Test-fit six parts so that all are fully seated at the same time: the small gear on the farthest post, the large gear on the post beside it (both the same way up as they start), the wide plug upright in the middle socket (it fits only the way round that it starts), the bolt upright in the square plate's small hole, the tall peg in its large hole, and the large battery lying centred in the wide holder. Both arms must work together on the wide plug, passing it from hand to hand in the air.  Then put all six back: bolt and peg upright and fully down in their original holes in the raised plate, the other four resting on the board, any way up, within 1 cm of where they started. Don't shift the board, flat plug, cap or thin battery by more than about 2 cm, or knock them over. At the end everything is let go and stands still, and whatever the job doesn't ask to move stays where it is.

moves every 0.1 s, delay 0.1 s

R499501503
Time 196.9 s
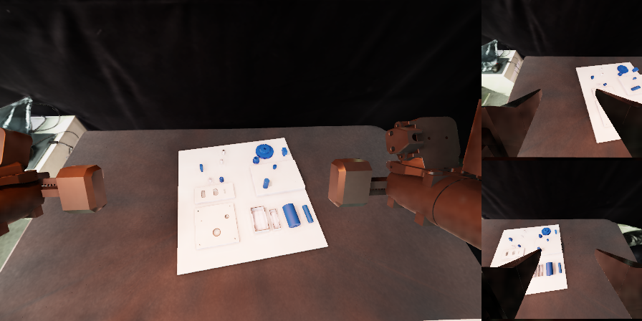C554 R555572301495563577600500507086 L431575296496566575600500505087

R498502511498499500500
R497505521497499499500
R494508532496498499500
R492515541494498499500
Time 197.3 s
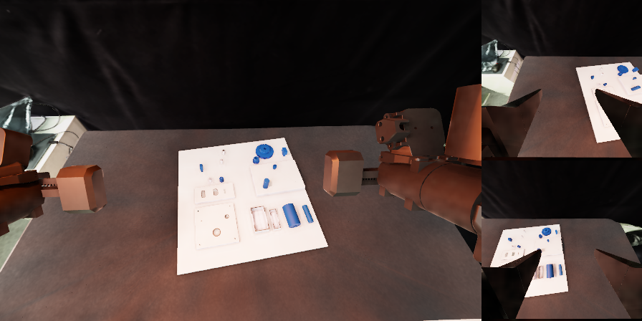C554 R553575309494567574600500508086 L431575296496566575600500505087

R490521547493497499500
R488528551493497499500
R487536554493496498500
R486543553492496498500
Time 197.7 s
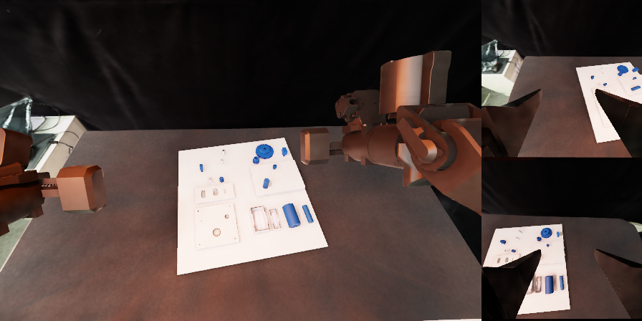C554 R549587329492574567599500513086 L431575296496566575600500505087

R485548550492496499500
R485551546493497499500
R485552540493497499500
R487549533494497499500
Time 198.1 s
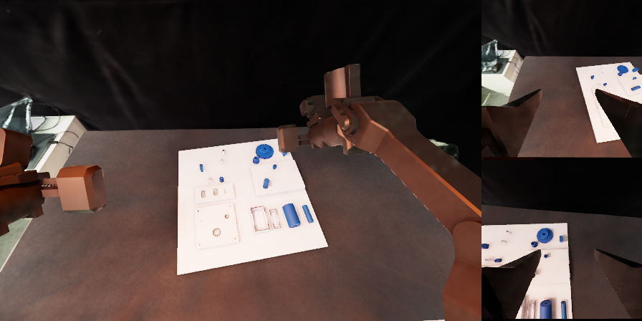C554 R543608347489581557598500518086 L431575296496566575600500505087

R489543525495497499500
R493533517497498499500
R496519510
R498508504
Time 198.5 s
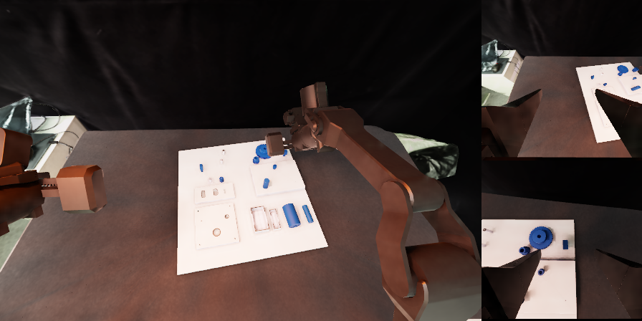C554 R540623354489585552598500521086 L431575296496566575600500505087

hold
hold
hold
R501498501
hold
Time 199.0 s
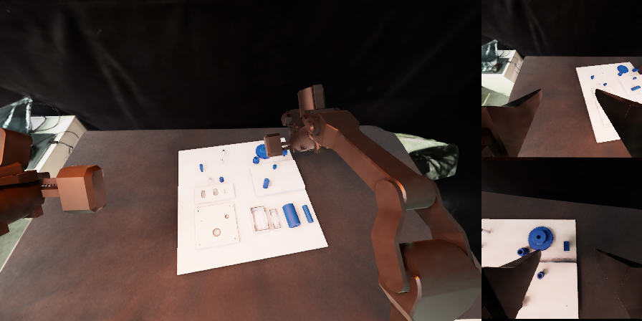C554 R539623354489584552598500521086 L431575296496566575600500505087

hold
hold
hold
R500505500499500500460 L500500500500500500460
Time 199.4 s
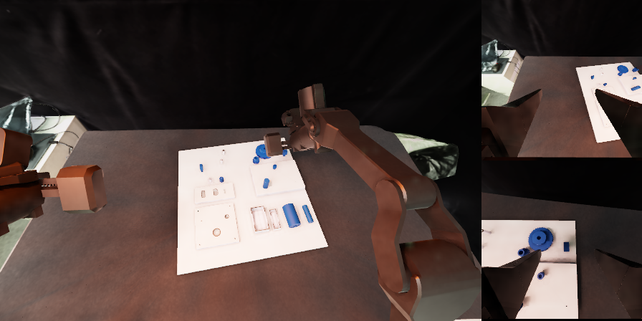C554 R539622354489584553598500521086 L431575296496566575600500505087

R500510501499499500460 L500500500500500500460
R499513502499499499460 L500500500500500500460
R499512502499499499479 L500500500500500500476
R499507502
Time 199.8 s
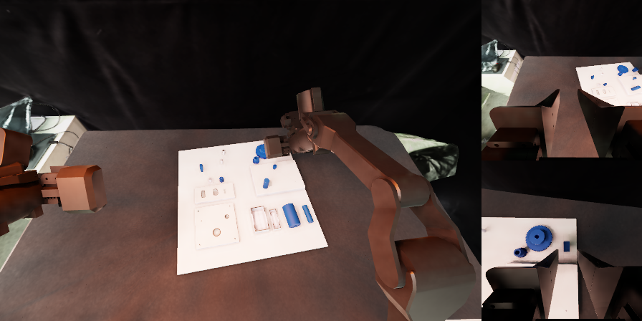C554 R539627355489585551598500522030 L431575296496566575600500505028

R500506502
R499507502
R499509502
R499509502
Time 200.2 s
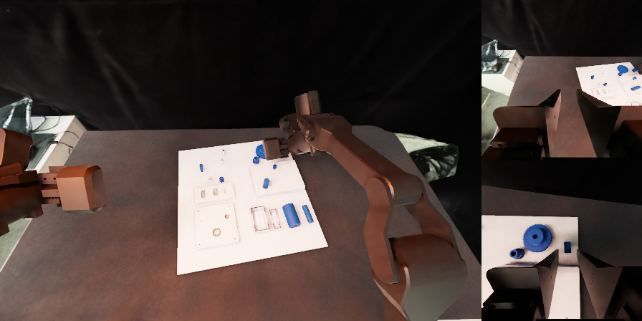C554 R539629355489585551598500522029 L431575296496566575600500505025

R499507503
R499506504
R499505503
R499504503
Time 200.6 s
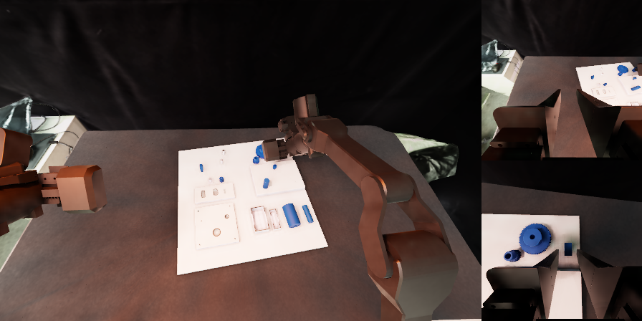C554 R539632357489585551598500522029 L431575296496566575600500505025

R499504502
R499504502
R499504501
R500502501
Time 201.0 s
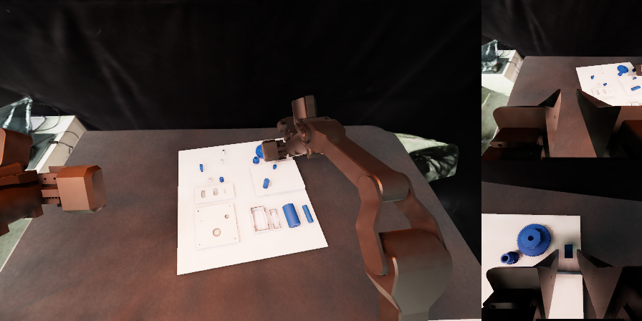C554 R538633357489585551598500522029 L431575296496566575600500505025

hold
R500500501500500500477
R500501500500500500477
R501501500500500500490
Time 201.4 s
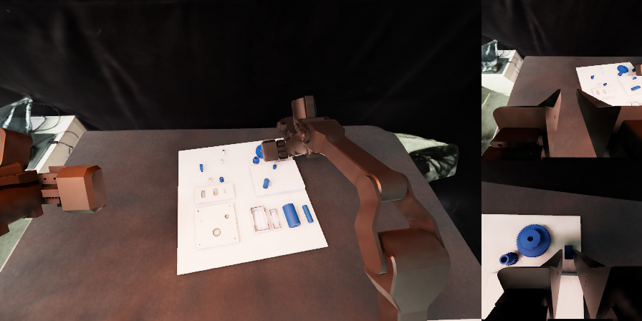C554 R538633358489585551598500522009 L431575296496566575600500505025

hold
hold
hold
R500498500
R500497500
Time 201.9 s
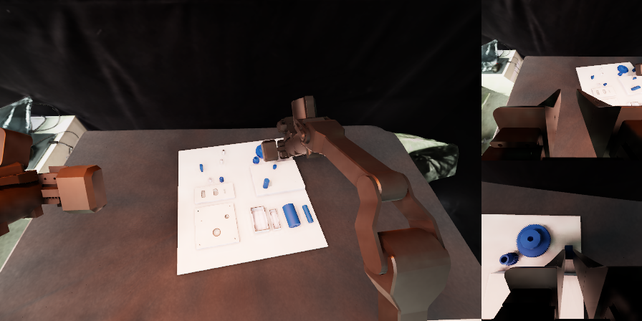C554 R538633357489585551598500522009 L431575296496566575600500505025

R500496500
R500495500
R500494500
R500494500
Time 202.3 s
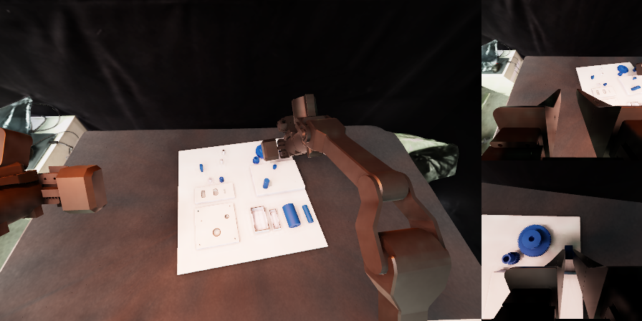C554 R538632357489585551598500522009 L431575296496566575600500505025

R500494500
R500495500
R500497501
hold
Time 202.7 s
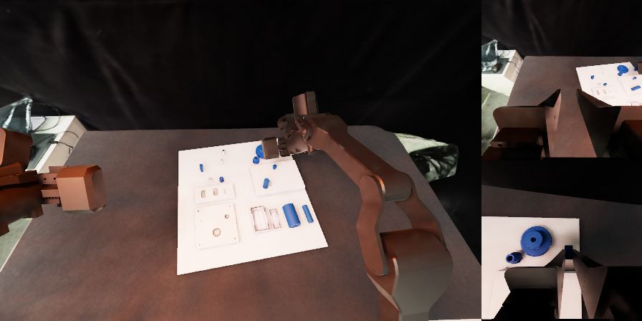C554 R538630357489585551598500522009 L431575296496566575600500505025

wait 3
L501501502
L505503506501502501500
L510507511502504502500
L516511517503507502500
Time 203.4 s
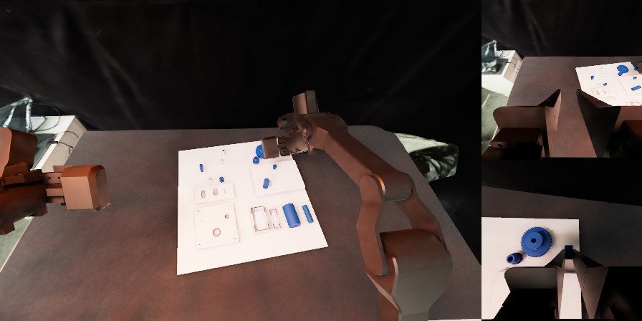C554 R538630358489585551598500522009 L433577298497565576600502503025

L521514521504508503500
L527517523505510504500
L532520523506511505500
L537522523507512505500
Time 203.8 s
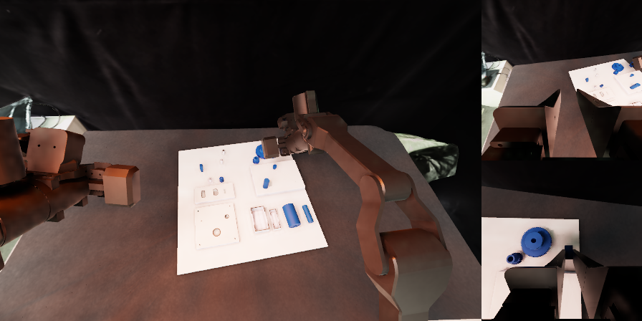C554 R538630358489585551598500522009 L443584307504560580599507489025

L541524520507513504500
L544526516508514504500
L547527511508514504500
L548527506508514504500
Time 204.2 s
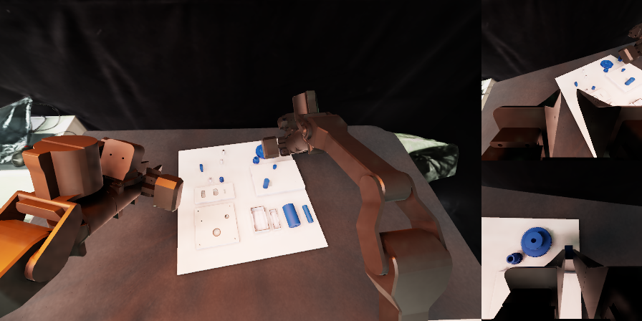C554 R538630358489585551598500522009 L461595313517552584595515472025

L547526501509513504500
L545525495509513504500
L542524491508512503500
L539521488508512503500
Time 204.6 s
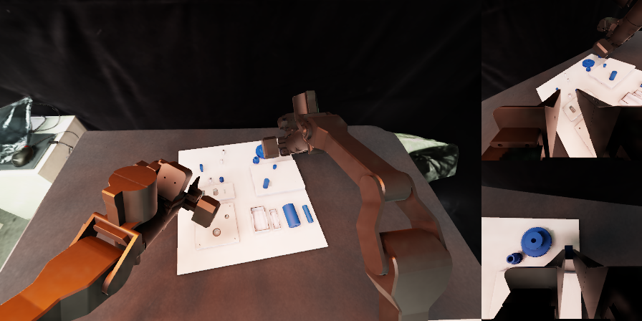C554 R538630358489585551598500522009 L479605312531544585587523456025

L535519486507511502500
L530516484507510502500
L524513485506508501500
L519510487505506501500
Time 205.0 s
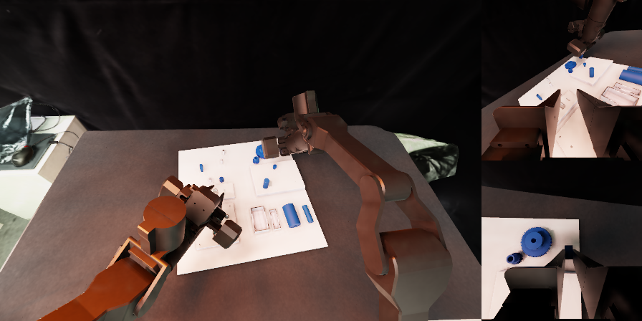C554 R538630358489585551598500522009 L491612306542537583579530447025

L513508490503504501500
L508504493502502500500
L503502497
hold
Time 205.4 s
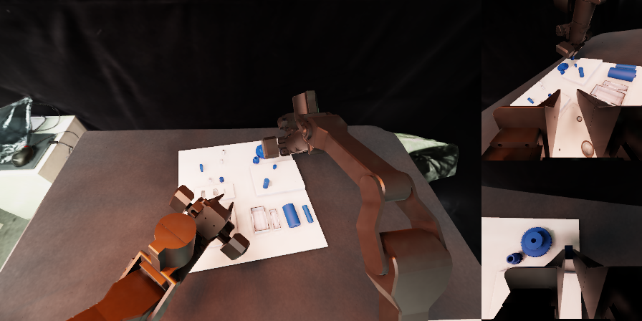C554 R538630358489585551598500522009 L495614303545534583577532445025

hold
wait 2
R498499498499500501500
R492498493497502504500
R483495487495505507500
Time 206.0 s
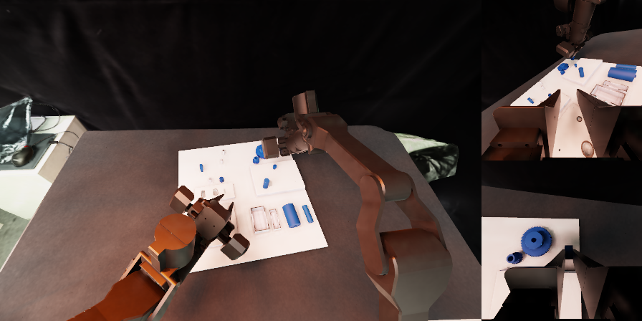C554 R538630357488586550598501521009 L495614303545534583577532445025

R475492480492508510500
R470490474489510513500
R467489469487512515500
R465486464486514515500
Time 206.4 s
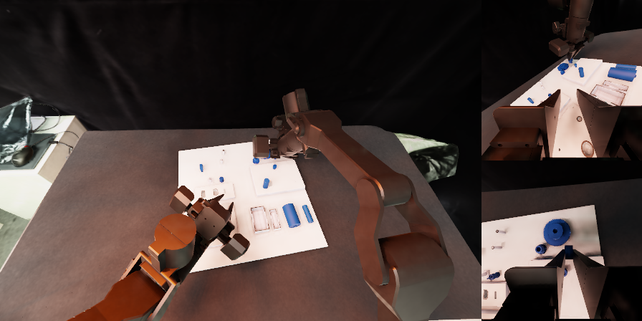C554 R526626347480589540598520506006 L495614303545534583577532445025

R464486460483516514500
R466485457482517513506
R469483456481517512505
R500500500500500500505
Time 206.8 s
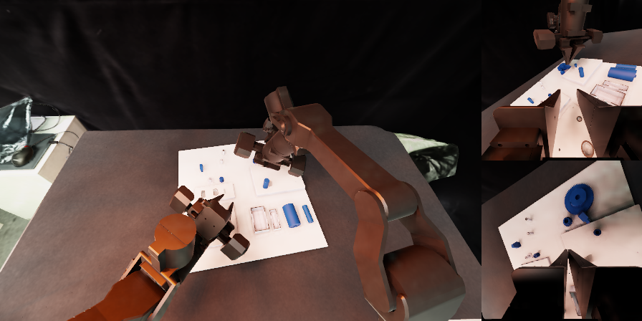C554 R512619331471593524591534477001 L495614303545534583577532445025

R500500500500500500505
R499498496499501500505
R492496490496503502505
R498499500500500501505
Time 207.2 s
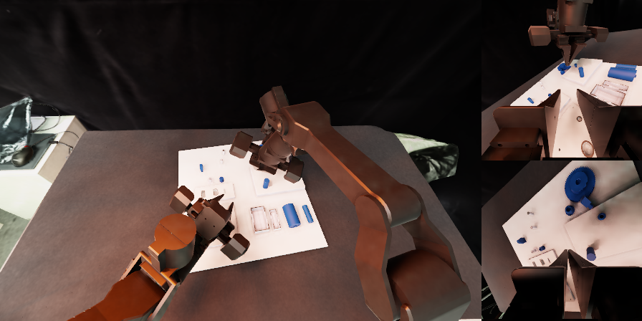C554 R512619330471593524591535477002 L495614303545534583577532445025

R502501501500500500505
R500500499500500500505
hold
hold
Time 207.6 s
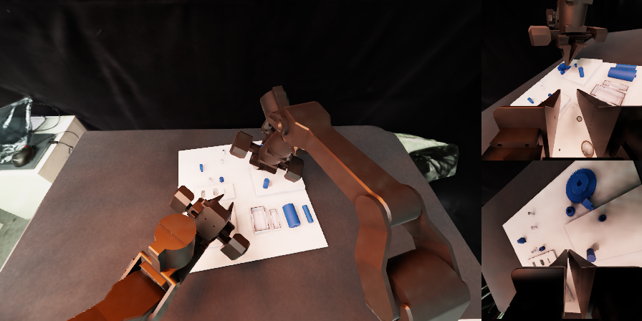C554 R512619331471593524591534477002 L495614303545534583577532445025

hold
hold
R502501504502496497525
R504503507503492494525
R505504509504489492512
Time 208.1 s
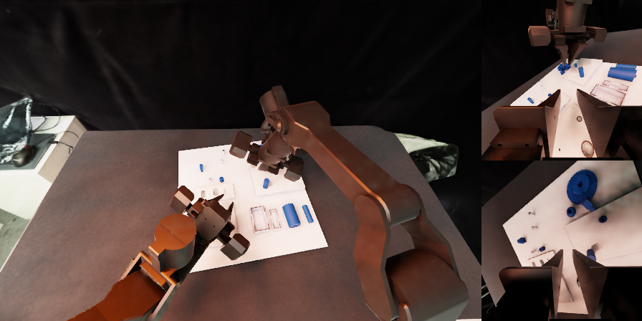C554 R513620332473593525593532482030 L495614303545534583577532445025

R505505508504489491500
R505504509504489491500
R506504509504490492500
R505504509503489492500
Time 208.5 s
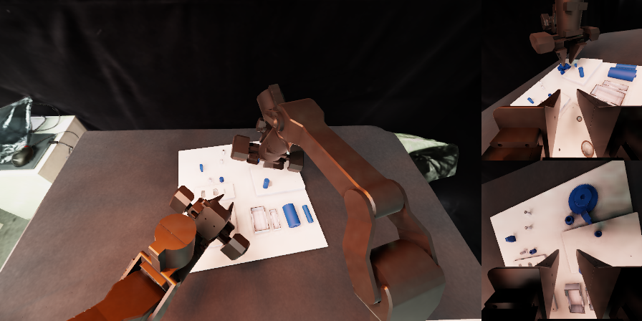C554 R515621335480594526598521499027 L495614303545534583577532445025

R505505509503489491500
R505504509504489491500
R506504509504490492500
R505504509504490492500
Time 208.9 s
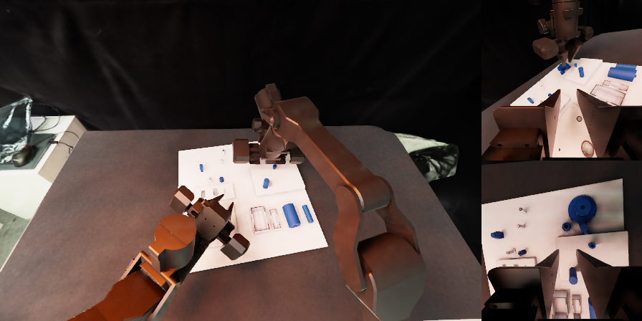C554 R517623339486595528598510514027 L495614303545534583577532445025

R505504509504490492500
R503502505502493495500
R503502505502494496500
R503502506502493495500
